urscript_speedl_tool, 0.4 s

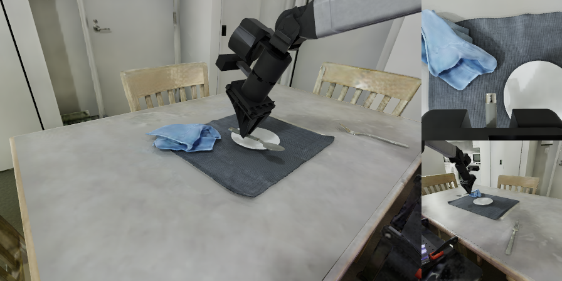R 97 241 498, -30 88 37, 79 1 62, 11. Camera 314, 2 47 88, 100 -5 0

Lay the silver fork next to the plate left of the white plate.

speedl(in_tool([-0.009, 0.000, 0.059, 0.00, 0.00, 0.01]), a=5)
rq_move(255)
